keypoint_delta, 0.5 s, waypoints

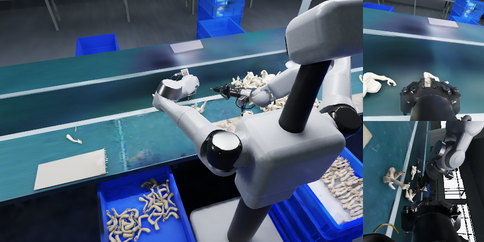R 173 817 1078, -78 24 58, -15 -97 20, 0. L 15 936 1241, -8 66 75, 96 -16 23, 13. Camera 981, 0 71 71, 100 0 0

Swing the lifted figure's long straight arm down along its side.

R502502504499502499499502499 L502504500488502496512498502
